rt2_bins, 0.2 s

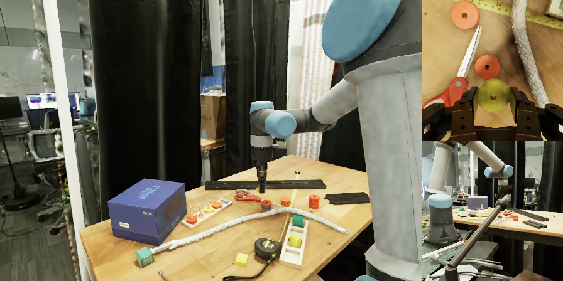R 533 -179 90, 0 0 -100, -58 82 0, 33. Camera 79 500 466, 70 -67 -24, -70 -71 -5

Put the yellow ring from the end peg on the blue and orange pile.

0 125 123 117 128 128 128 209
